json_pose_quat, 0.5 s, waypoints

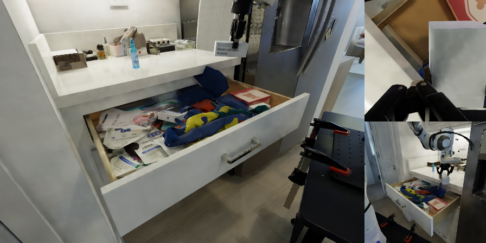R 573 -178 79, 11 5 -99, -56 83 -2, 55. Camera 249 602 194, 54 -67 -51, -79 -61 -5
{"arm": {"position": [0.573, -0.178, 0.079], "rotation": [0.059, -0.292, 0.955, 0.009], "gripper": 0.055}}

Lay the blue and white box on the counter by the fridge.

{"arm": {"position": [0.729, -0.190, 0.083], "rotation": [0.049, -0.193, 0.980, 0.011], "gripper": 0.054}}
